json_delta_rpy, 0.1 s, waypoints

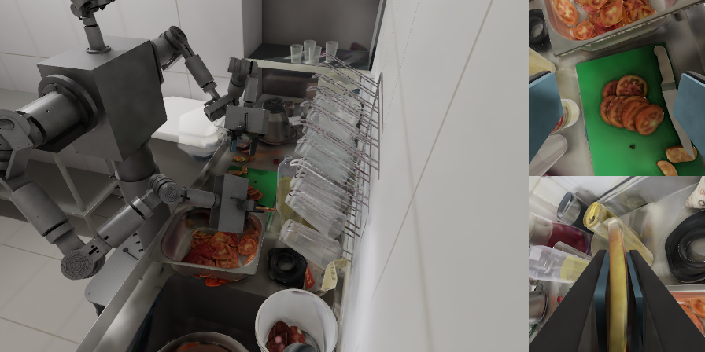R 528 -152 226, 59 57 -57, 11 -76 -65, 7. L 397 95 251, 0 -53 -85, -97 19 -12, 72. Camera 726 -793 888, -21 75 -63, 96 27 0

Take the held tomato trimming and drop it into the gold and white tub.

{"right": {"position": {"x": 36.8, "y": -161.5, "z": 35.8}, "rotation": {"roll": -13.9, "pitch": -10.9, "yaw": -7.3}, "grip": 0.00}, "left": {"position": {"x": 0.0, "y": 0.0, "z": -0.1}, "rotation": {"roll": -0.4, "pitch": -0.1, "yaw": -0.2}, "grip": 0.89}}
